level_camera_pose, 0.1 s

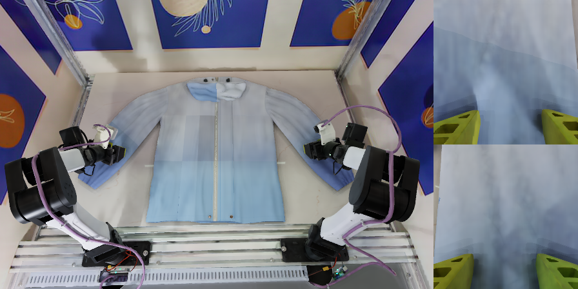R 358 829 490, -26 71 66, 93 0 36, 46. L -387 830 480, 27 71 65, 92 0 -38, 46. Camera 857, -1 86 51, 100 1 0
R589707372474571566593500536046 L403708370527571565592500462046

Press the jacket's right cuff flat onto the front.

R589710372475572565594501535045 L404709370528571565592500461045
